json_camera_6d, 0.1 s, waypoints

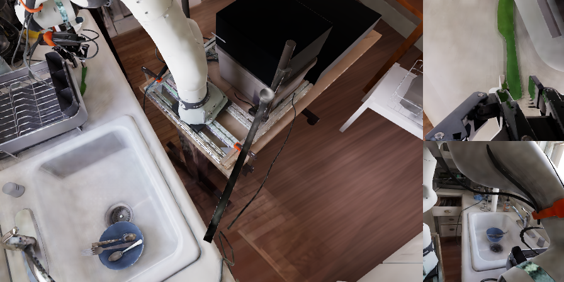R -570 -331 1115, -1 64 77, -100 1 -2, 30. Camera 918, 0 -43 -90
{"arm": {"position": [-0.570, -0.331, 1.115], "rotation": [0.023, 0.765, -0.643, -1.000, 0.014, -0.019], "gripper": 0.030}}

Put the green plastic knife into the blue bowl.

{"arm": {"position": [-0.571, -0.318, 1.142], "rotation": [0.024, 0.772, -0.635, -1.000, 0.022, -0.012], "gripper": 0.030}}
